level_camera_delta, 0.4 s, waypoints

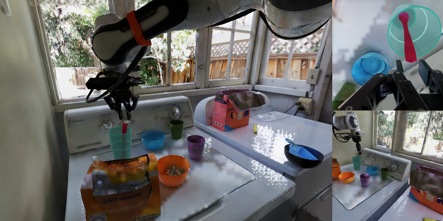R -164 206 606, 5 99 16, -98 2 19, 31. Camera 396, 0 29 96, 100 1 0

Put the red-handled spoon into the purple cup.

R493522507500493502500
